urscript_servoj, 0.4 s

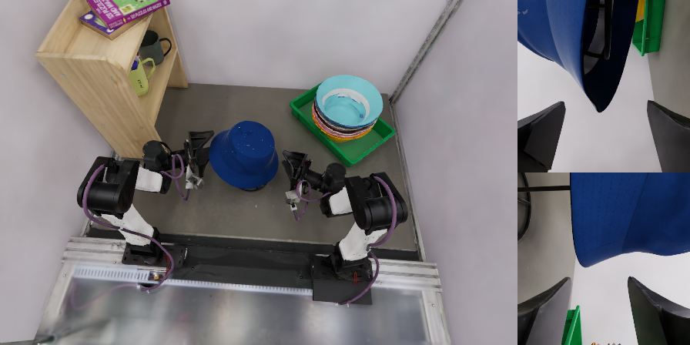R joints 14 97 18 74 -54 -94, 324 -106 141, 37 93 -5, 3 5 100, 59. L joints -4 96 25 74 69 90, 346 140 183, 31 -95 1, 4 0 -100, 86. Camera -164 -47 958, 47 3 -88, 7 -100 0
servoj([0.2375, 1.7009, 0.3169, 1.2970, -0.9465, -1.6470]) # right
rq_move(80) # right
servoj([-0.0642, 1.6781, 0.4377, 1.2956, 1.1987, 1.5670]) # left
rq_move(0) # left

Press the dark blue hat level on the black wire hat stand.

servoj([0.2227, 1.8099, 0.3870, 1.3727, -1.0570, -1.6374]) # right
rq_move(82) # right
servoj([-0.0402, 1.5070, 0.3247, 1.2279, 1.2806, 1.5563]) # left
